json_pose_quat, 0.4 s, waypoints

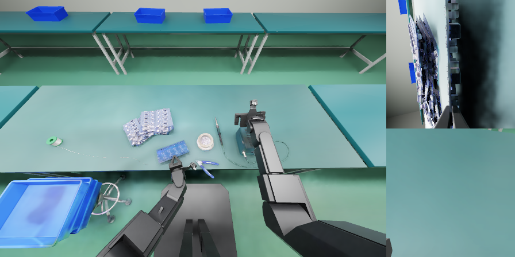R 608 -276 189, 84 -10 -53, -2 -99 16, 99. L 408 130 34, 91 27 -31, -29 -9 -95, 2. Base. Camera 220 26 702, 50 -1 -87, 0 -100 1
{"right": {"position": [0.608, -0.276, 0.189], "rotation": [0.073, 0.875, 0.028, 0.478], "gripper": 0.099}, "left": {"position": [0.408, 0.130, 0.034], "rotation": [0.472, -0.649, 0.481, -0.353], "gripper": 0.002}, "base": [0.000, 0.000, 0.000]}

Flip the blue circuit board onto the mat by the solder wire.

{"left": {"position": [0.408, 0.131, 0.037], "rotation": [0.479, -0.644, 0.478, -0.356], "gripper": 0.000}}
